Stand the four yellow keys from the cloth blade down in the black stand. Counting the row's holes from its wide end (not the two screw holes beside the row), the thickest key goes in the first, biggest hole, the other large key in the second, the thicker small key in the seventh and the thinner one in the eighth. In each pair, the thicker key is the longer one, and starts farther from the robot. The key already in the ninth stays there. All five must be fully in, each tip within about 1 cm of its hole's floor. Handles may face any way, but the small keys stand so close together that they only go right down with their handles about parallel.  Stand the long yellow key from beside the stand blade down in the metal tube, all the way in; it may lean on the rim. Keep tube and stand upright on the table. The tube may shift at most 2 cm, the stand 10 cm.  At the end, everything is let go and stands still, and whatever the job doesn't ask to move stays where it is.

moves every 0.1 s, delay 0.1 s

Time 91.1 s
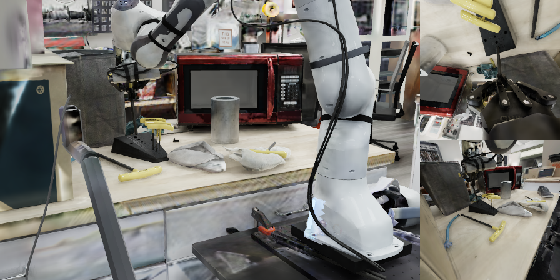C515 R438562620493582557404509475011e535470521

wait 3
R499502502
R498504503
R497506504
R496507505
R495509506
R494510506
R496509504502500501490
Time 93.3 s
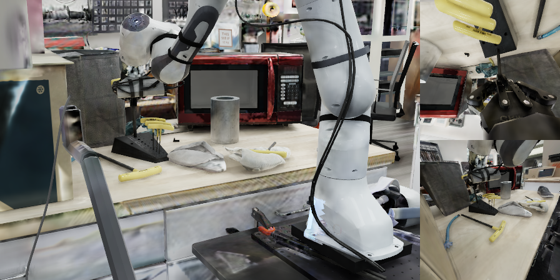C515 R439567618486574566403503475011e535469519

R500509500
R499511501
R499512501
R498513502
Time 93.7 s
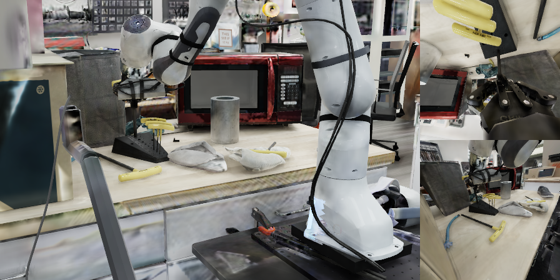C515 R440569618485574565403502475011e535469519

R498515502
R497514503
R497514503
R496514504
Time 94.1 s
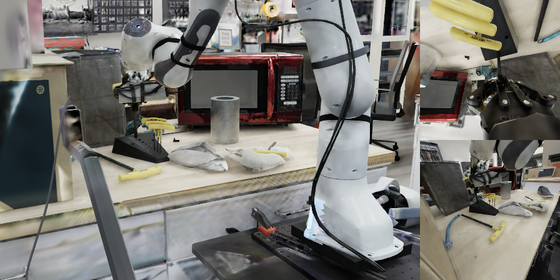C515 R440571617485574565403502475011e535470519

R496512504
R496509504
R496507504
R496505504
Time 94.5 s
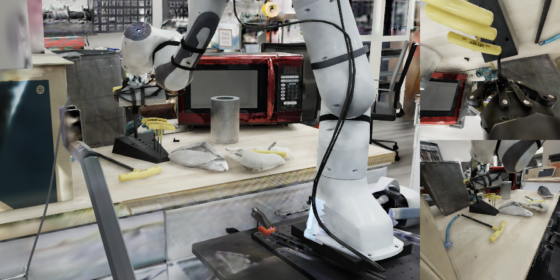C515 R440573617485574565403503475011e534470519

R496504505
R496504505
R496504505
R495502504
R496501504
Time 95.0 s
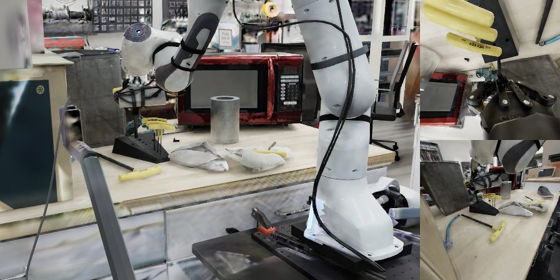C515 R440574617486575565403503475011e533471519

R496501503
R498501503
R499501502
hold
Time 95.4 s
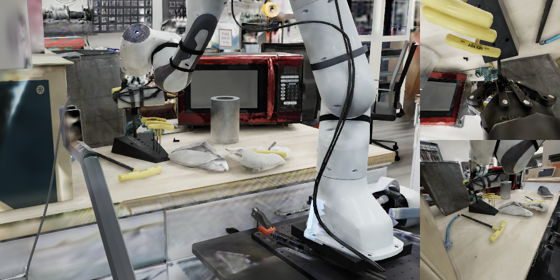C515 R439574618486574566403503475011e532471520

hold
hold
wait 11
R501501499500500500514
R501501499500500500511
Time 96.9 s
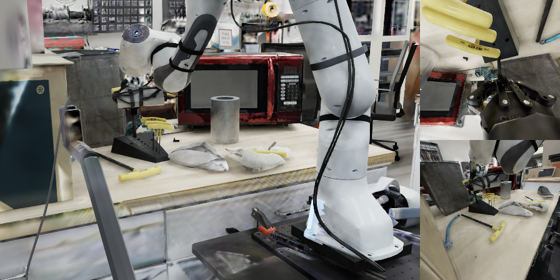C515 R439574619486574566403503475011e532472520

R501501499500500500511
hold
R500498499
R500497499
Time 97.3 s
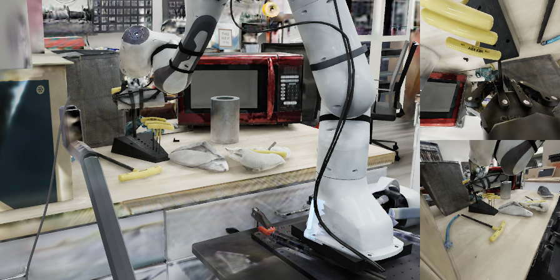C515 R439575619486574566403503476022e532472520

R500497499
R500497499
R500497499
R500497499
R500497499
R500497499
R500498499
R501493494
R503489489
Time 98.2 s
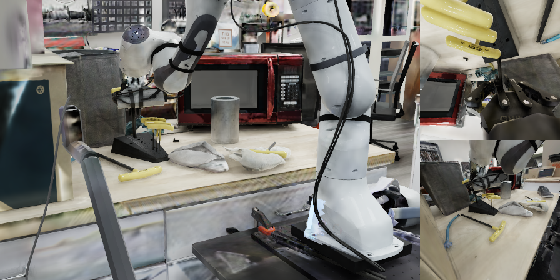C515 R439574619486574566403503476022e532471520

R505483482
R507478477
R513477475499496495500
R517477475499491491500
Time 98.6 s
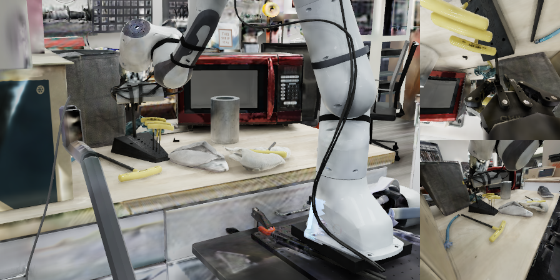C515 R438570615484573566403501474022e535469518

R530483477499481484500
R540488479499474479500
R552495480498469475500
R558499480497466474500
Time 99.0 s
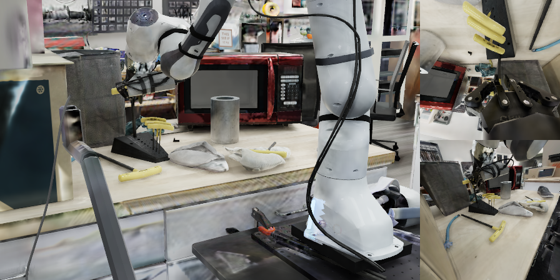C515 R445564610483575564410515458022e544464515

R563503479496465475500
R565505478496464475500
R567507478496463476500
R568507478497463476500
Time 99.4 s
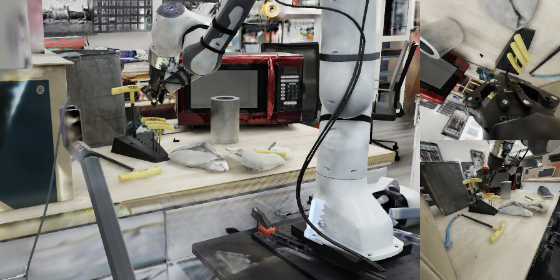C515 R462565607483580557436535432022e557459514

R569508479497463476500
R570509480497463476500
R570510481497463476500
R570510482497463476500
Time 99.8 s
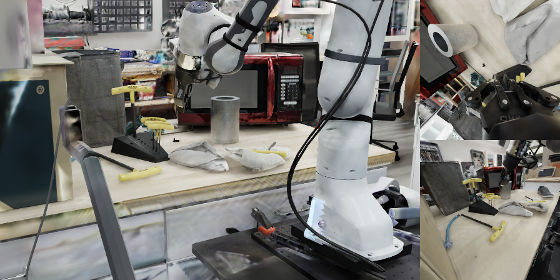C515 R482569602485586550474545414022e571457510

R571511483496463476500
R571511483496464476500
R571511484496464476500
R570511485497464476500
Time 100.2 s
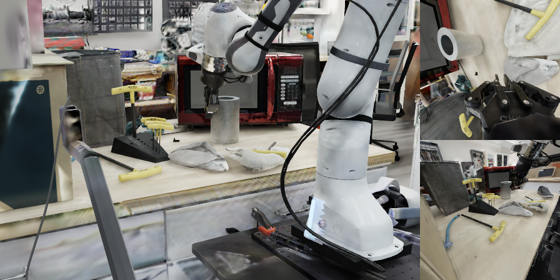C515 R502573599490590543517544412022e585457507

R568511486497463476500
R567511488498463476500
R565512490498463476500
R564513491498463477500
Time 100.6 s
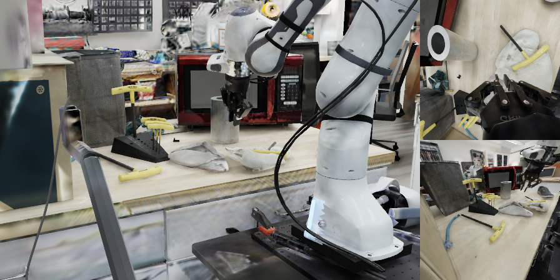C515 R522578595499592538557532424022e596459503

R559513493498464477500
R554514494499465478500
R542512497499469480500
R533511499499473482500
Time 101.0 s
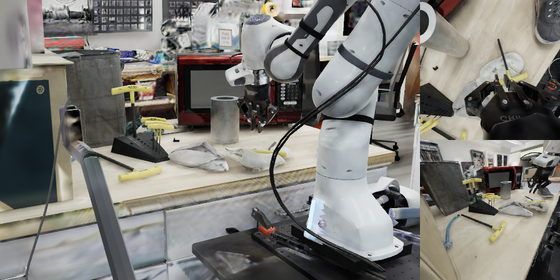C515 R538584592506592538585515450022e603461498

R523508501499480486500e505502500
R517506503499485489500e502501503
R512503504499491492500
R507500504499494495500
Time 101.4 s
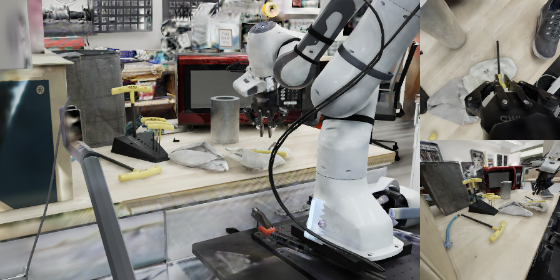C515 R544587591510591540594504467022e605461497

R504499504499497496500
R504498504499498497500
R504498504499498497500
R504498505499498497500
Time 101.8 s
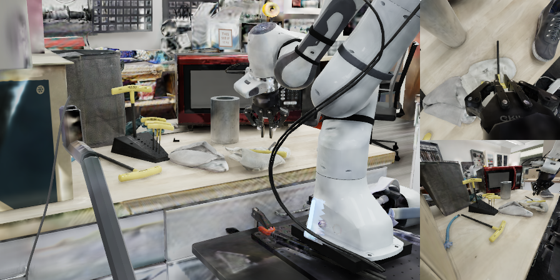C515 R545587591511591540595502470022e605461498

R503498505
R502497505
R501498504
R500499502
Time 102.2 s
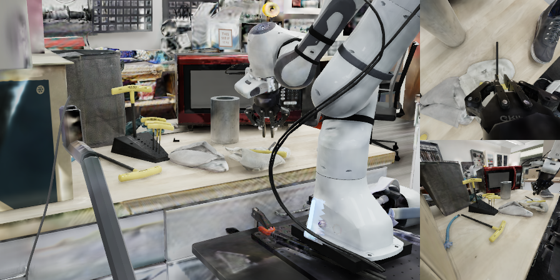C515 R546587592512591540596500472022e605461498

hold
hold
hold
hold
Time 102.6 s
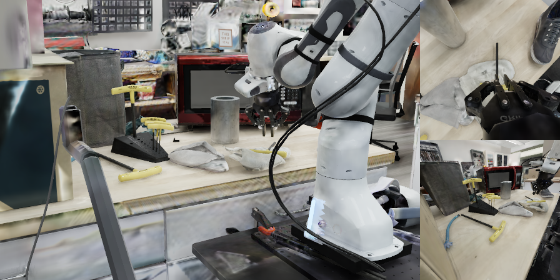C515 R546587592512591540596500472022e605461498

hold
hold
R500502502504501499500
R501503503508501498500
R501505505515501496500
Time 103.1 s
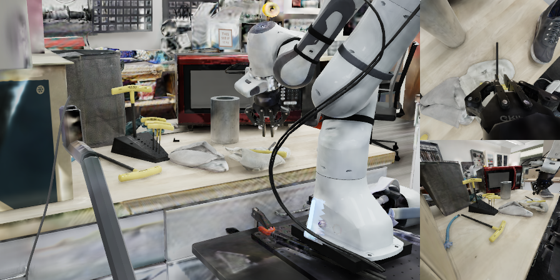C515 R546587592512591540596500471022e604461498

R501507506521501494500
R501511504524501494500
R502515503526502494500
R503517502525502494500
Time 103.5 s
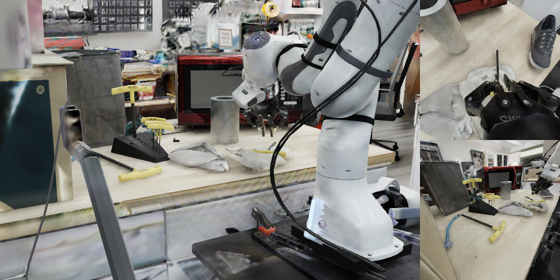C515 R546587595518580557596499471022e599459500

R502519503523502495500
R500521502516501497500
R498521502510500499500
R497520502505500500500
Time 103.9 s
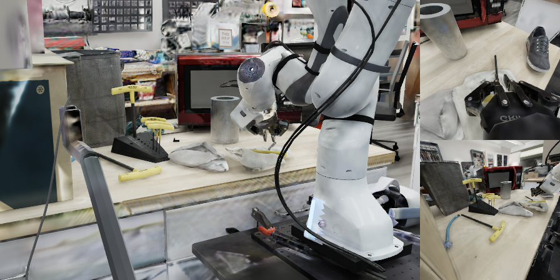C515 R548592596524566571595498469022e589457504

R497515503504500501500
R497513504503499502500
R496513503503499502500
R497514501502499502500
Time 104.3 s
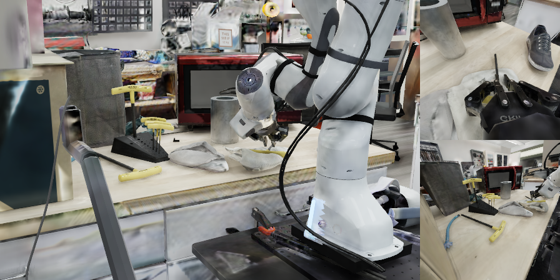C515 R548595597526564572595498469022e581457509

R496515500501499503500
R496513499501499503500
R495510499501499503500
R495508498500499503500
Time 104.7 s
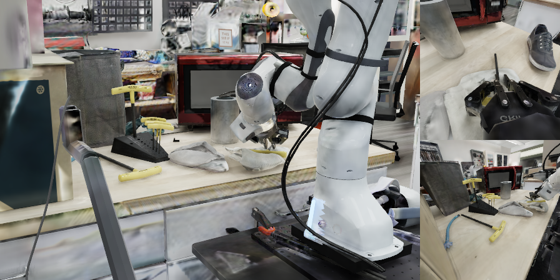C515 R549597598526563573595497468022e577457511

R495507497500498503500
R495507497500498503500
R495507496500498503500
R496506496500499503500
